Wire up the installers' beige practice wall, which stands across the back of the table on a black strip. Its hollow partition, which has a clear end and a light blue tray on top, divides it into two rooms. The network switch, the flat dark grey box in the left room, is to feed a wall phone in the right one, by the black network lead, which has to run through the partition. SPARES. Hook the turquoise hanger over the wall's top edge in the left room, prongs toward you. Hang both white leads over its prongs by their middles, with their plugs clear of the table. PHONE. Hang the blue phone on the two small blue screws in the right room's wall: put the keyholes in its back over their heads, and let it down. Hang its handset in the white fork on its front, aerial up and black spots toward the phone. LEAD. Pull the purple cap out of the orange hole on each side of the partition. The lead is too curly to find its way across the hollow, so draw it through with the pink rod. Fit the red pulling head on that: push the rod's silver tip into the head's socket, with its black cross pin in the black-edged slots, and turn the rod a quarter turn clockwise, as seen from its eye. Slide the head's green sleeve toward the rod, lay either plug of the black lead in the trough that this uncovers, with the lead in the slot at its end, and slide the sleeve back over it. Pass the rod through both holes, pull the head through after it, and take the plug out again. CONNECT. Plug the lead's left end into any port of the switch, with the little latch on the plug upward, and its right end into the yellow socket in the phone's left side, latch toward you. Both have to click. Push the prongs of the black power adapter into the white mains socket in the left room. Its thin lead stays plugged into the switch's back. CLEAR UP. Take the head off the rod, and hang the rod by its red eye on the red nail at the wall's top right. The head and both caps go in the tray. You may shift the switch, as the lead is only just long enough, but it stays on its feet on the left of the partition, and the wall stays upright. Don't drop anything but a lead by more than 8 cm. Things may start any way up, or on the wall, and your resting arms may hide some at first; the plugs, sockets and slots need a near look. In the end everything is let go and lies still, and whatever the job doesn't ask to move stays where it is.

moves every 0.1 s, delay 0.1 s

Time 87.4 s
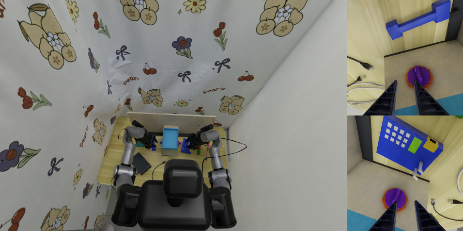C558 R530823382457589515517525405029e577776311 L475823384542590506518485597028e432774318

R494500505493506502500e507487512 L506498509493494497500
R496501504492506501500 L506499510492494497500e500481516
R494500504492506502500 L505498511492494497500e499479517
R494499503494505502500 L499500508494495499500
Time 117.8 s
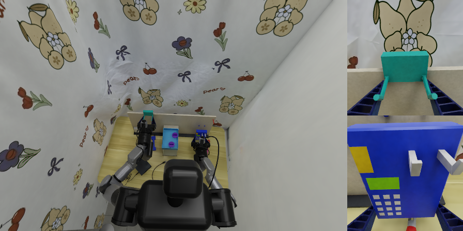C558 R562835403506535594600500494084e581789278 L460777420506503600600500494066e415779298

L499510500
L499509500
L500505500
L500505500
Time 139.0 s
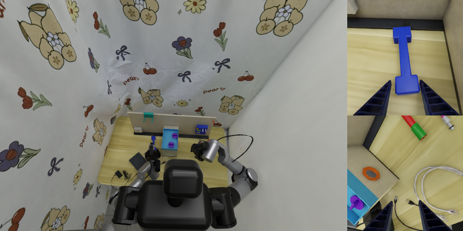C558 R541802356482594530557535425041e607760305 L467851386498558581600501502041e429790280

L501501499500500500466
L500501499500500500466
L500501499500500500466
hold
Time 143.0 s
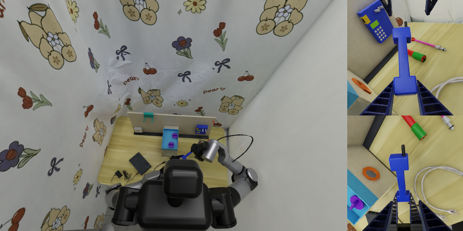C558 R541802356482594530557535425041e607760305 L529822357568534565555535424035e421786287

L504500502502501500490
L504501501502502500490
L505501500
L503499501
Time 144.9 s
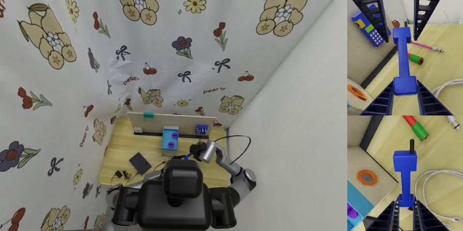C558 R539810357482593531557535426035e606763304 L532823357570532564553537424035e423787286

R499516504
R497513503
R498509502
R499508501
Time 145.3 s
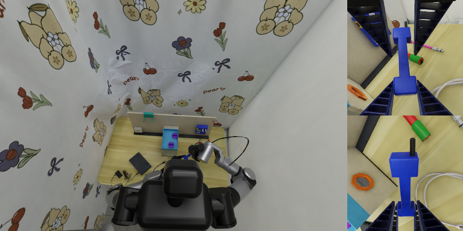C558 R538816359484594531557535425035e605763304 L531823357570532564553537424035e423787286

R499508502
R499508502
R499507502
R499507502
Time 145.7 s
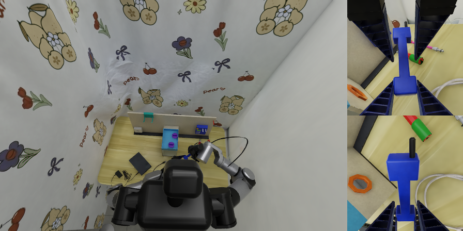C558 R538819360484594531557535425035e605764304 L531823357570532564553537424035e423787286

R499506502
R500504501
R500502500
R500501500500500500465
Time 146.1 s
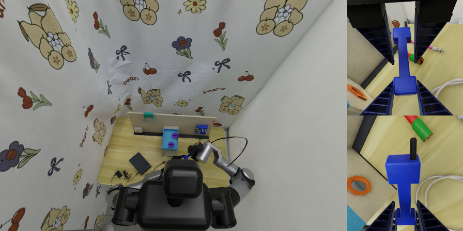C558 R538820360484594531557535425035e604764304 L531823357570532564553537424035e423787286

R500501500500500500465
R500501500500500500480
R500501500500500500486
R500501500500500500486
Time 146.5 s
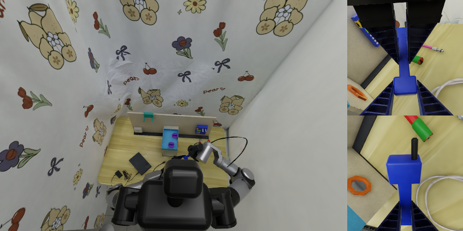C558 R537820360484594531557535425016e604764304 L531823357570532564553537424035e423787286

R500501500500500500486
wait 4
L500500500500501501518
L500500500500501501518
L500499500500500500516
L499502499
L488498490
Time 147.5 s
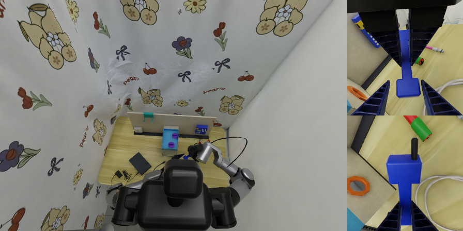C558 R538821360484594531557535425016e604765304 L531822357570532564552538423051e422787287

L478493481
L480494483
R506497508502499500490 L477499492495496500500
R512495514503497500490 L468504498492492500500
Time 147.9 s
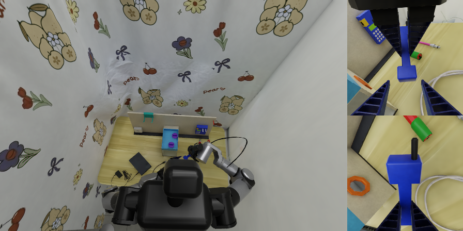C558 R538820361484593532557535426016e605764304 L524820352569533564553536423051e416784282

R514496514 L469506500493492500500
R505500516505496499490 L470507501492492499500
R498502520509492499490 L466509502490491499500
R496504518509492500490 L467508503491492500500
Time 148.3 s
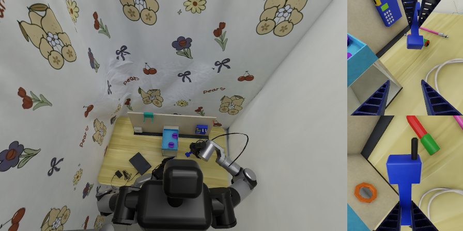C558 R541819367482591537562540432016e606763303 L512823353562541567562527426051e410781278

R496505519509492500490 L468508503490491499540
R495506522510491499490 L466510504489490499540e488491491
R496504518508493499490 L472508503491492499539e491493492
R495505519509492500490 L472508503491491498519
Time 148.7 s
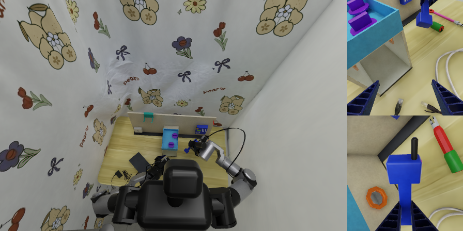C558 R539820376478585547570548447016e606763303 L499826354554550568572516432090e405777276

R493505525512489500490 L468511502488490497508
R497506516507493499490 L476509502491493499500
R496505517508493499490 L477508503491493499500
R493504525513489499490e495507498 L473509502488490496500
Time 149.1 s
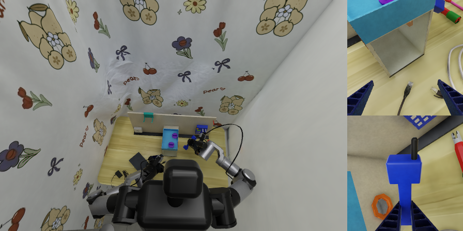C558 R537822384472578555576553463016e606764302 L488830355547558566580504440103e401773276

R495505527514488499490 L467508505487488498500
R497507525512490499490 L469507503486488499500
R501505521512492497490 L472503504487488500500
R502503518513493496490 L473500504488487501500
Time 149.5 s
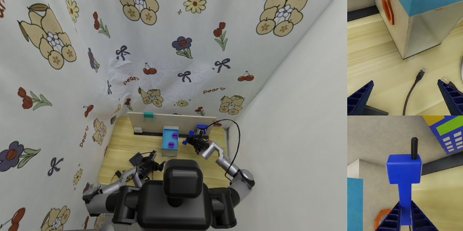C558 R535823395464567565582556487016e604766302 L476834356538570561589490455103e397768279

R506501514513495494490 L475497504488487502500
R510502510511496493490 L476495503487487502500
R512500506511498492490 L477494503488487503500
R516499504511500491490e499512484 L477495503488487503500e503500514
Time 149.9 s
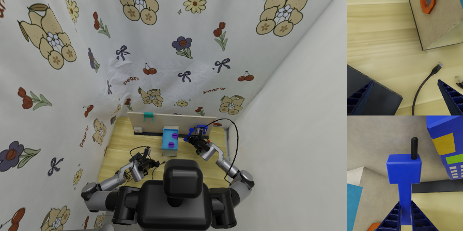C558 R538823401465558574587548504016e604768300 L465834356525582552596486476103e395765284

R517497498510502491490 L480496503489486503500e506503513
R521494496511503489490 L481497503490485502500
R526494492511506488490 L483498501490485502500
R531495490510508488490 L483499501490484503500
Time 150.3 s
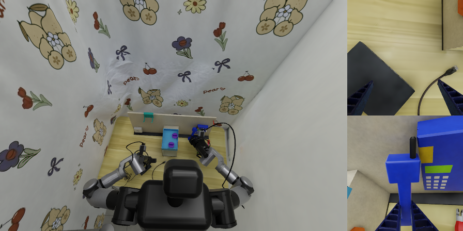C558 R545820401475549584594533509016e603773292 L457833356511590541599488499103e397766290

R536496489510510487490 L487500501492484502500
R530493487511509488490 L488501500493483502500
R526493487510508489490 L488502498492483502500
R526494489509507490490 L491501499493485502500
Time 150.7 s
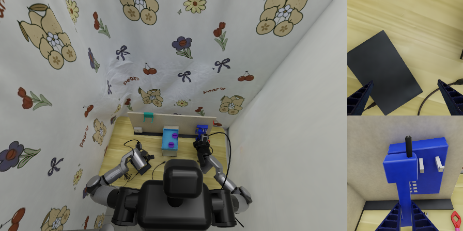C558 R558817397495537593599513500016e600780280 L451833356499595531597493525103e401768295

R518497493505505493490 L494500500496490502500
R510500502503503496490e490507493 L495501499496491501500
R507497511503502497490e489506501 L493502498495489501500e501494512
R508500511502502498490 L494501499496489502500e500491514
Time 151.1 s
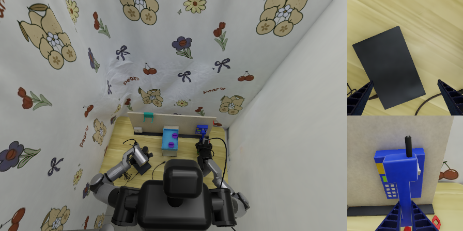C558 R565816396504530595600503494016e596783274 L448834355492597523591497541103e404769299

R505499507 L495500500498495502500
R501500502 L495501499497493502500
L492502498495489502500
L494502498495490501500e500490513
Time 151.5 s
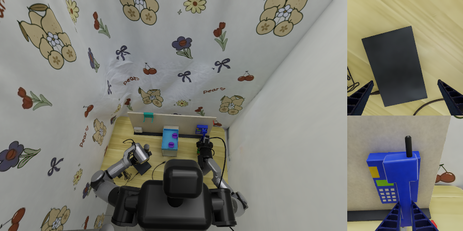C558 R567816398506529596600501493016e594784274 L445835355487598517585502553103e405767302

L496500500498494501500e495485512
L494500501498495502500
L496501498497493501500
L495501498496491501500
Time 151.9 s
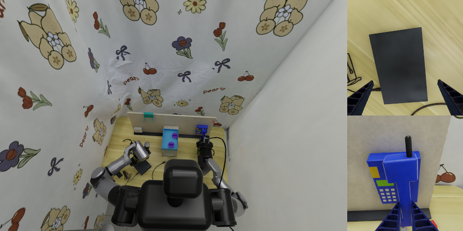C558 R567816398506528596600502493016e594784274 L443835354484598512579506562103e405764306

L495501499496491501500e499488512
L497500500498495501500e496484512
L496499501
hold
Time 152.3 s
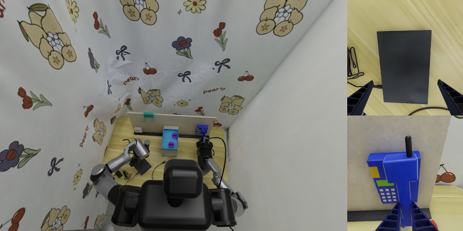C558 R567816398506528596600502493016e594784274 L442835354482598506572509569103e405761309

hold
hold
R501499503502500501490
R501499506504501502490
R502501505503501501490
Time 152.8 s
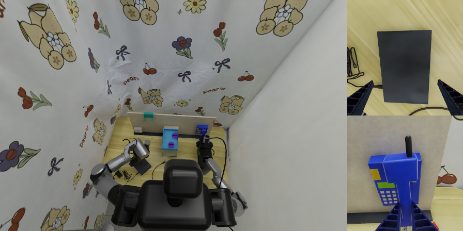C558 R567815399506526596600503493016e594784274 L442835354482598506572509568103e404761310

R502503504502501501490
R503502505503501501490
R500500500500500500490
R500500500500500500490
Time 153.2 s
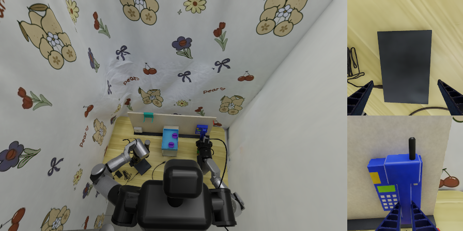C558 R567815401506523597600505493016e591786274 L442835354482598506572509568103e404761310

R498498501
hold
hold
hold
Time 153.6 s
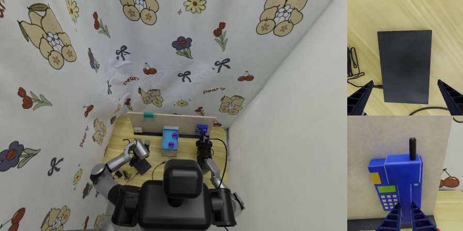C558 R566815401506522597600505493016e591786274 L442835354482598506572509568103e404761310

hold
R503501500
R506501500500501501490
R505501500
R502501500
hold
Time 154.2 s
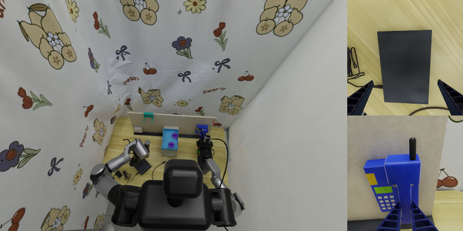C558 R568815401506522597600506492016e591786274 L442835354482598506572509568103e404761310

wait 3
R499501501499500499490
R499501502498499498490
R499501502498498498490
hold
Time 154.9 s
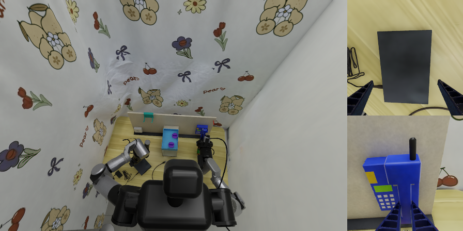C558 R567816402506524597600504493016e591786275 L442835354482598506572509568103e404761310

hold
hold
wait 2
R498499502
R498499504
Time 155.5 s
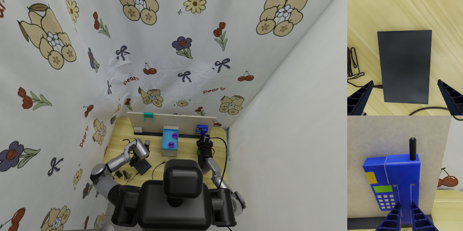C558 R567816402505524597600504493016e592785275 L442835354482598506572509568103e404761310

R499500505
R500501505
R500501505
R500501506
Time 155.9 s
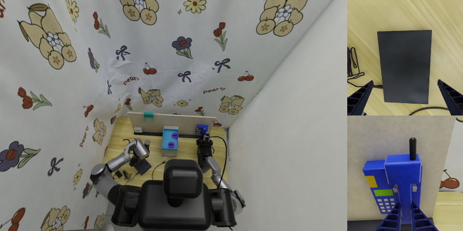C558 R567815404505524597600504494016e592785277 L442835354482598506572509568103e404761310

R500502505
R500502505
R500504503
R500506501
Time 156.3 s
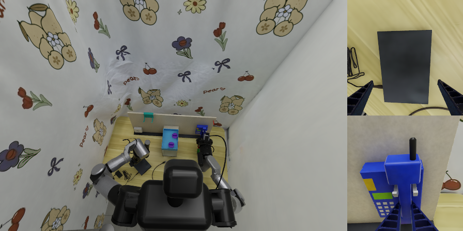C558 R567816406505524597600503494016e592785279 L442835354482598506572509568103e404761310

R500504501
R500500500
R500500500
hold
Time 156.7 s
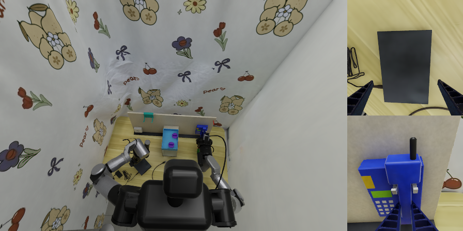C558 R567817406505524597600504494016e591785279 L442835354482598506572509568103e404761310

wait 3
R501503500
R501505500
R501505500
R502504500
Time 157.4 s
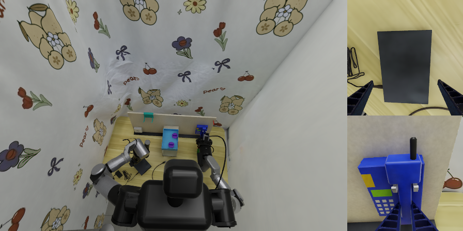C558 R567818406505524597600504494016e590786279 L442835354482598506572509568103e404761310

R502503499500500500520
R502503499499500500520
R501503499499500500515
hold
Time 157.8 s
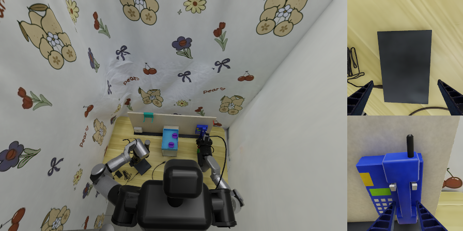C558 R567818406505524597600504494033e590786279 L442835354482598506572509568103e404761310

hold
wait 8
L499511500
L499521500499500501500
L500518497
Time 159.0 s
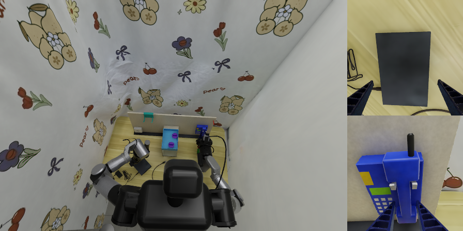C558 R567819406505524597600504494034e590786279 L442838355482598507572509568103e405761309

L500515498
L499516499e501498504
L500514497e501496505
L497509499
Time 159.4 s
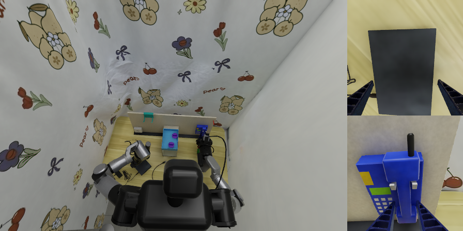C558 R567819406505524597600504494034e590786279 L442844354481598505572510568103e406763310

L498508499
L496506496
L495503494
L495501495501500499500
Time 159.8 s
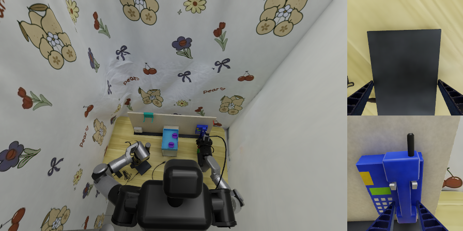C558 R567819406505524597600504494034e590786279 L441847353481598505572510568103e405762309

L495502495
L495502495501500499500
L495502495501500498500
L495502495501499498500
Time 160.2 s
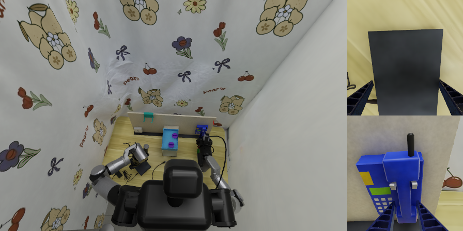C558 R567819406505524597600504494034e590786279 L440847352484598508573507568103e403762307

L495502495501499498500
L497502496
L497502497
L498501497
